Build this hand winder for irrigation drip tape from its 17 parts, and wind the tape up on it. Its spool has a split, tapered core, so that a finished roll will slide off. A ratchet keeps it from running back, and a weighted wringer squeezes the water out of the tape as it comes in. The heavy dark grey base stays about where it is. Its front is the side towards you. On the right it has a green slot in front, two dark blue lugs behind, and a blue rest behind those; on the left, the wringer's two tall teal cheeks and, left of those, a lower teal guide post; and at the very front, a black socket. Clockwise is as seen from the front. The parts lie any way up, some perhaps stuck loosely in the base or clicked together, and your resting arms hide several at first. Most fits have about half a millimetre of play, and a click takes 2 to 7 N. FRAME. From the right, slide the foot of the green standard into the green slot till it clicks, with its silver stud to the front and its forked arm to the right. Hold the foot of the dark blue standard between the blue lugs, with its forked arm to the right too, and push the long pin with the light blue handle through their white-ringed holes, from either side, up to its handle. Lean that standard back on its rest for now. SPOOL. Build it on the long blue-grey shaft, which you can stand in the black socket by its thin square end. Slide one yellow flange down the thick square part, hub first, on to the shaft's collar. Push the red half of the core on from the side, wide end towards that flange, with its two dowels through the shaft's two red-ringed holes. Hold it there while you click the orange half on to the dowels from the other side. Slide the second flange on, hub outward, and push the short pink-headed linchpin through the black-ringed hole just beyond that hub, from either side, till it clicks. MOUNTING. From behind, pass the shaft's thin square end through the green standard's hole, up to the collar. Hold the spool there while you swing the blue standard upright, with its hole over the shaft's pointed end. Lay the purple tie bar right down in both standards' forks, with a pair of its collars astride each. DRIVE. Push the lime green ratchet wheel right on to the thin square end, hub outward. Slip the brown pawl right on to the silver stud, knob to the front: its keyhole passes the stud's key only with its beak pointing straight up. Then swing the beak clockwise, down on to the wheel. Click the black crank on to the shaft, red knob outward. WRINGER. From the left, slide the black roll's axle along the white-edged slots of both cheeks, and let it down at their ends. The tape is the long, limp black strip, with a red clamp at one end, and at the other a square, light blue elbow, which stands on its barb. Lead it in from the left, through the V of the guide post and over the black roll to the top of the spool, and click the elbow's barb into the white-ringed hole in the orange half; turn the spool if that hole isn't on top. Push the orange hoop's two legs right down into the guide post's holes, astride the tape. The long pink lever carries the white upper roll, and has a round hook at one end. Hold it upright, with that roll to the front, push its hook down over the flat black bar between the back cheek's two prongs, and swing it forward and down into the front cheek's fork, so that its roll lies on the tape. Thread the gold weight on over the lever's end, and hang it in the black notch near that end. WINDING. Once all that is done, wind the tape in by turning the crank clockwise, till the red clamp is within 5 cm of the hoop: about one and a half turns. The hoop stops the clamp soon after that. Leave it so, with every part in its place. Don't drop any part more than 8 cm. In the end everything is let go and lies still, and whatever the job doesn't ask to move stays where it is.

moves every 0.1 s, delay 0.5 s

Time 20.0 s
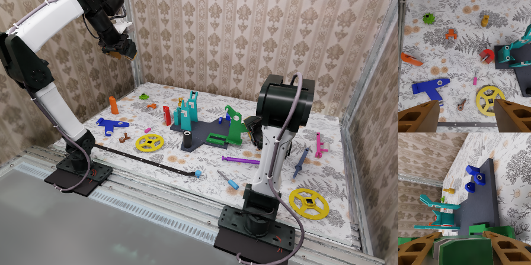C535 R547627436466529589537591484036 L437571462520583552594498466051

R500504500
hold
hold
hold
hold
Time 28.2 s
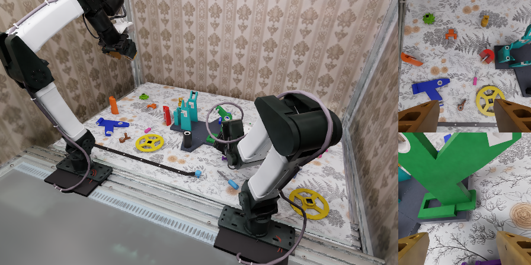C535 R532641423509549587589535471062 L437571462520583552594498466051

R502484514510508493500
R502486514509506495500
R501490514507505496500
R500492514506505497500
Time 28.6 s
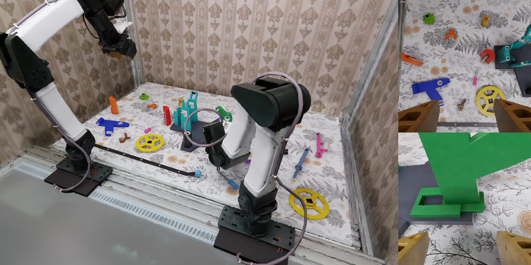C535 R528644427523544587594512469062 L437571462520583552594498466051

R501489511506505498500
R503491510506505499500
R506493509505505498500
R507496509504506498500
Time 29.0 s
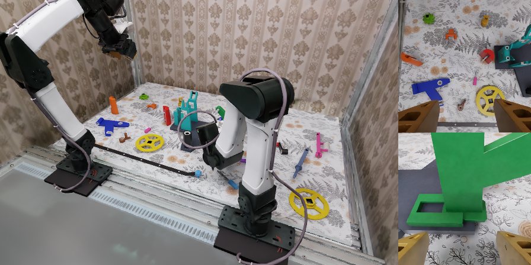C535 R528644430529539587594505466062 L437571462520583552594498466051

R506493508505506499500
R505490508506506500500
R506489507506506500500
R506490506505506500500
